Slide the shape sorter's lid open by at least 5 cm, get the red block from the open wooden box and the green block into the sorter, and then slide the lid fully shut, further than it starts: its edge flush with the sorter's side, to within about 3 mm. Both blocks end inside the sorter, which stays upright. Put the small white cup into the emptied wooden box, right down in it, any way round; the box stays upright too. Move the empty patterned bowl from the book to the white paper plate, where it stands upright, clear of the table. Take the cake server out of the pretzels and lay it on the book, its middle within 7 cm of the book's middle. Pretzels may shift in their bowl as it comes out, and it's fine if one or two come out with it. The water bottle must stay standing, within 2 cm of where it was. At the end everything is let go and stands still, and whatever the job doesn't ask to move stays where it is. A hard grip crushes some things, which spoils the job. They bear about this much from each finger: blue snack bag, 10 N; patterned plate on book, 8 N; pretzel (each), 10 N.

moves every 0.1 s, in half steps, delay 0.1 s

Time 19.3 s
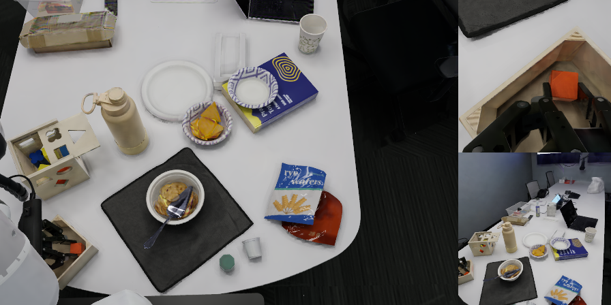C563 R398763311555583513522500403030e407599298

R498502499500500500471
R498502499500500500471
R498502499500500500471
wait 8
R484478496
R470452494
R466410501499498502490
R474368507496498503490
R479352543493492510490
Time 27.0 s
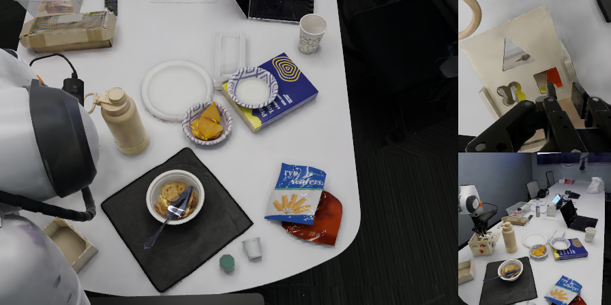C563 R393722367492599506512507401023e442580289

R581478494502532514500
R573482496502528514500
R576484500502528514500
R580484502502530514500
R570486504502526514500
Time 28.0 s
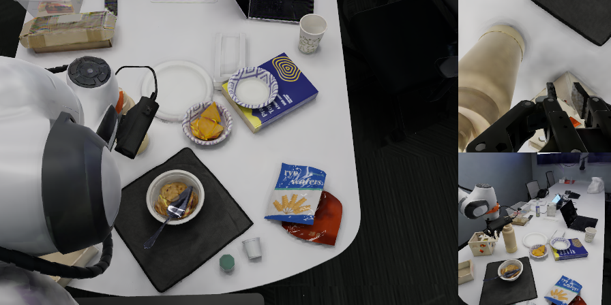C563 R425719367481597512465505406023e450574279

R567494518500526518500
R570494521500526518500
R571496524497528519500
R559496525496524521500
R561498530496524522500
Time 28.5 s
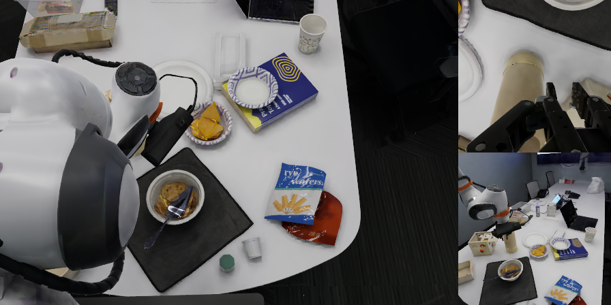C563 R441718368477596517444501417023e454574278

R566500537496526525500
R558502540496524525500
R564506543497526528500
R566508546496528530500
R558508545497524528500
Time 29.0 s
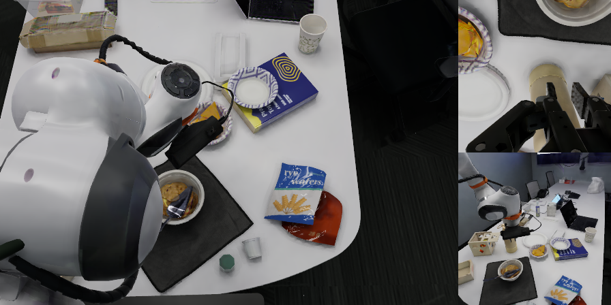C563 R456718371473594519428494430023e459575279

R564510547497526528500
R566510551496530530500
R558508549497528528500
R563510554496530530500
R566510555496532531500
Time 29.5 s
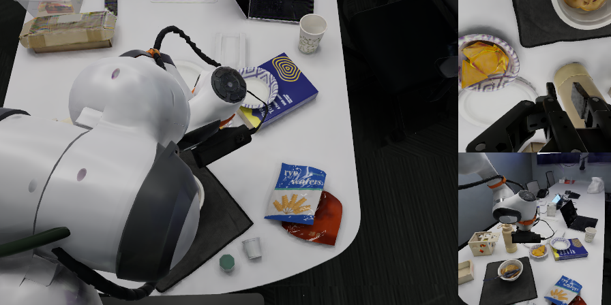C563 R471720375467592523418484446023e467578282

R558510554496530530500
R564512556496532530500
R567514558496532531500
R561514557496530530500
R566516560496530531500
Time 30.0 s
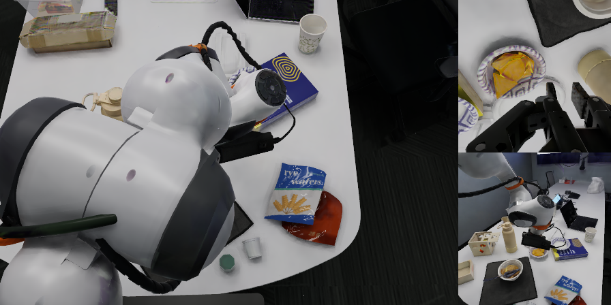C563 R485721380462589526411472465023e475583285

R569518563496532531500
R562516560496530530500
R567518563496530531500
R570520566495532533500
R564518563496528530500
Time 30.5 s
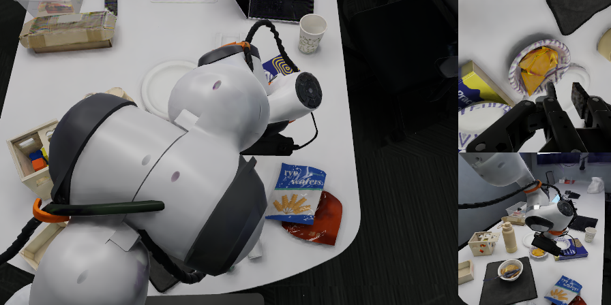C563 R499724385458586530409460485023e483589289

R568522565496530531500
R572524567495530533500
R564522563496528531500
R570526566496528531500
R573528568495530533500
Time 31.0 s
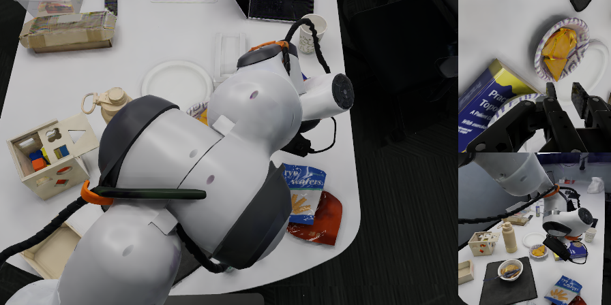C563 R512727392453582533414449506023e491599294

R565526566496528531500
R571528569497528532500
R573532570496530534500
R567530567497526532500
R564530563498524530500
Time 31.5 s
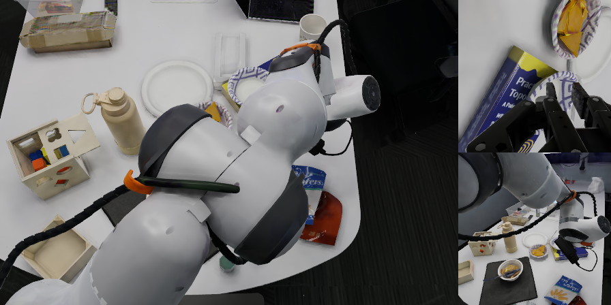C563 R525730400449578537425439525023e498611298

R557526560499522529500
R549522554498520526500
R543520548500516522500
R535516542501514521500
R524512532503508517500
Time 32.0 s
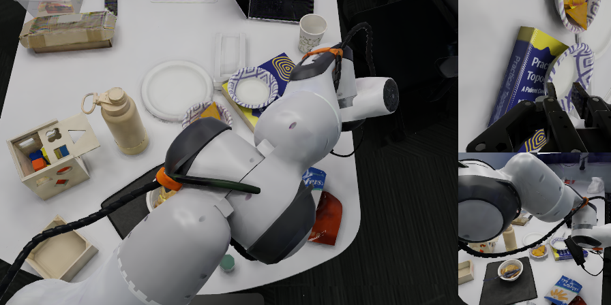C563 R534734407447574541436433538023e503624301

R518512527504506515500
R517510524504506515500
R518510522504506515500
R518510522504506515500
R519512521504506513500
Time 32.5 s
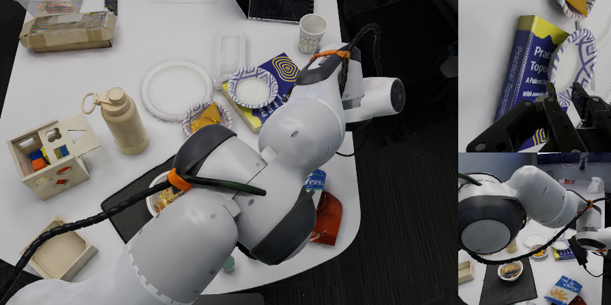C563 R538735410445572542441431542023e504630302

R515512519504506513500
R511510514505504512500
R505506512505502512500
R502504510506500510500
R503502508504500509500
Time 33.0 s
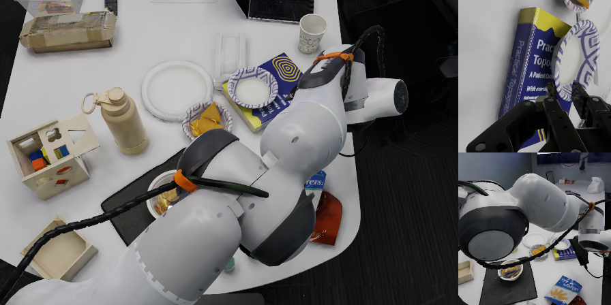C563 R540736411445572543444430544023e505634303

R501502507504500509500
R504502506505500507500
R506500505504500504500
R504498504
R503496504
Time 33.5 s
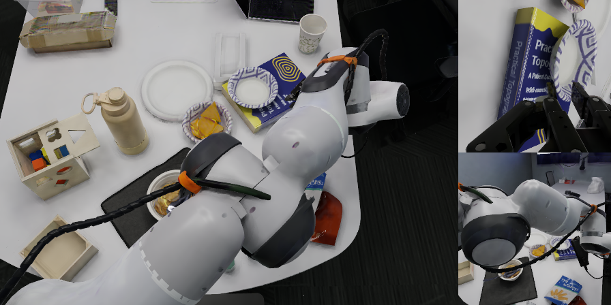C563 R540737412443569544446428543023e506638303

R500496504
R496496503
R497498501
R496500500
hold
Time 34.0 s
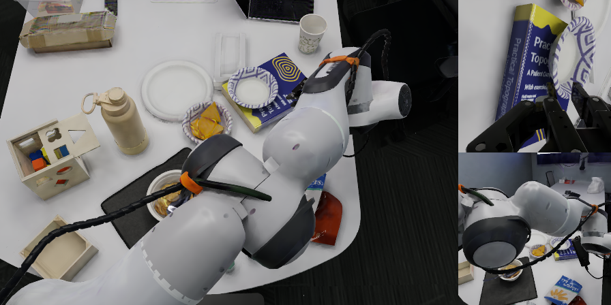C563 R540737413442568545447427543023e506639303

hold
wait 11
R485516513
R469536527
R454554539
R450564547
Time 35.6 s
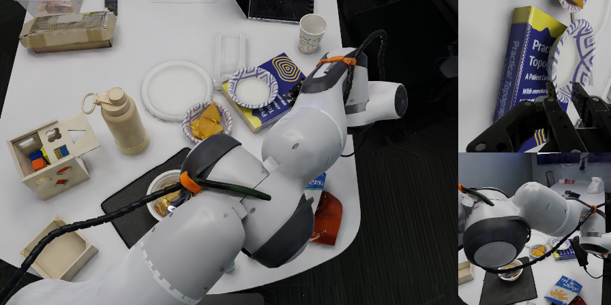C563 R538738414442568545447427542023e505639303

R454564547
R465556543
R480544539
R489534535
R496528531
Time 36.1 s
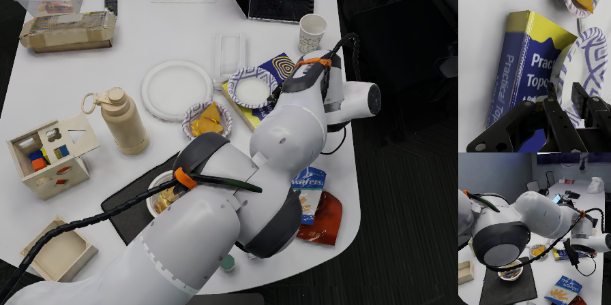C563 R528748419442569543445427542023e502644307

R502520528
R503518526
R501518525
R498518526
R496520527
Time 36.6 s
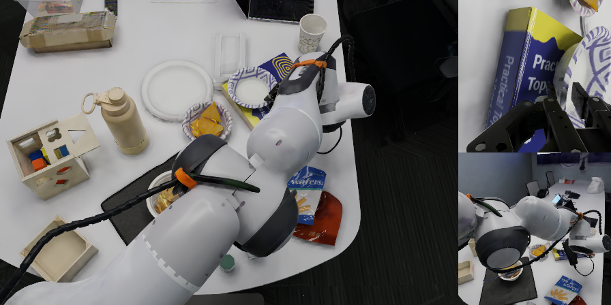C563 R526751421442569543445427541023e501648308

R496520527
R499518524
R503514521500506500500
R506510519499506502500
R507508517499506502500
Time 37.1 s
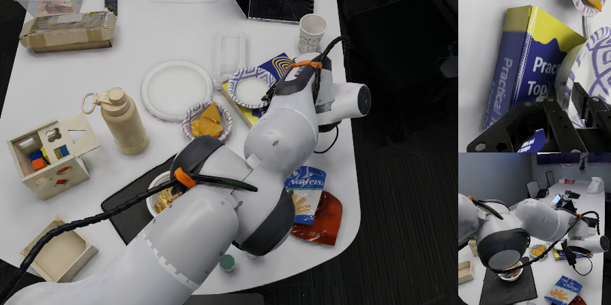C563 R525753422442569543445427541023e500650309

R507506517499506502500
R505506516499506502488
R504504515499506502488
R503502513500504500490
R504498509
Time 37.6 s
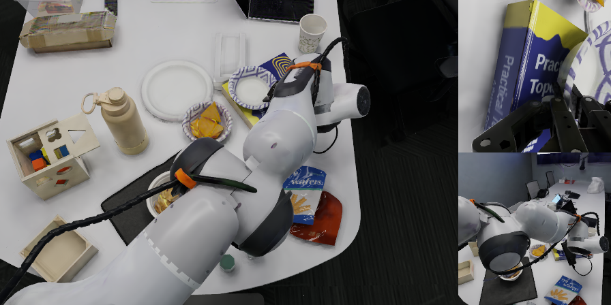C563 R525754423442568544446427542012e500652309

R504496504
R504496502
hold
hold
hold
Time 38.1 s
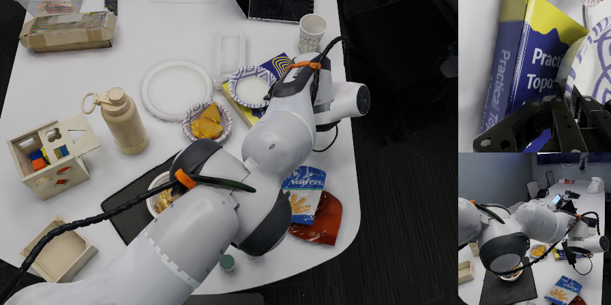C563 R526754425443568545446427542011e499653309

R500502496
R500502496
hold
R500502496
R500500496
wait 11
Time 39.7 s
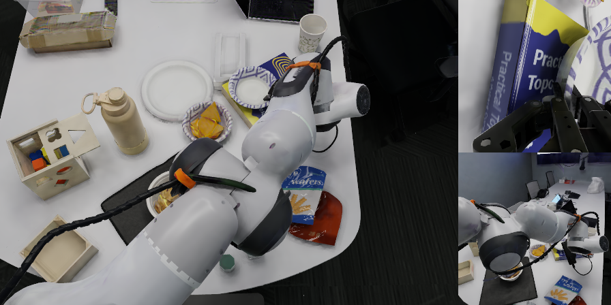C563 R525754424443569545446427543011e499653309

hold
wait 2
R493486505
R487470512
R483442512
R479418512500498500500
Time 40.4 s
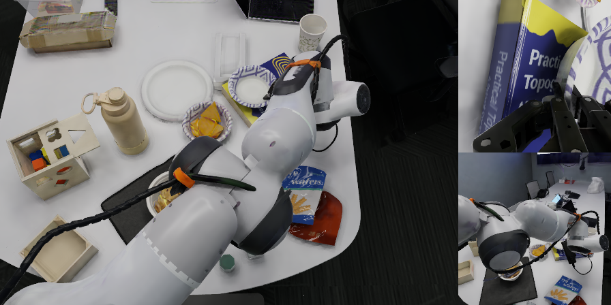C563 R525752425443569545446427543011e499650309

R453432514497492496500
R427456517495488493500
R419482515495488493500
R410506515493488492500
R408516514492486489500
